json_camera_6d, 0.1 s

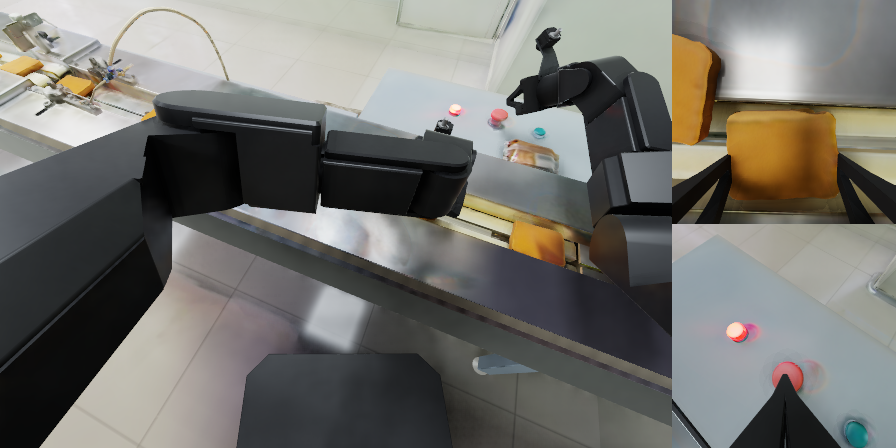R 395 -278 612, -20 -22 96, 96 -25 14, 0. L 153 -48 514, 11 22 97, 93 31 -18, 86. Base. Camera 458, 0 -51 -86
{"right": {"position": [0.395, -0.278, 0.612], "rotation": [-0.207, -0.944, -0.258, 0.959, -0.248, 0.140], "gripper": 0.000}, "left": {"position": [0.153, -0.048, 0.514], "rotation": [0.342, -0.925, 0.167, 0.933, 0.313, -0.176], "gripper": 0.086}, "base": [0.000, 0.000, 0.000]}

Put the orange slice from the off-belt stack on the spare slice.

{"right": {"position": [0.395, -0.278, 0.612], "rotation": [-0.207, -0.944, -0.257, 0.959, -0.248, 0.140], "gripper": 0.000}, "left": {"position": [0.152, -0.076, 0.484], "rotation": [0.351, -0.926, 0.141, 0.930, 0.327, -0.168], "gripper": 0.083}, "base": [0.000, 0.000, -0.001]}
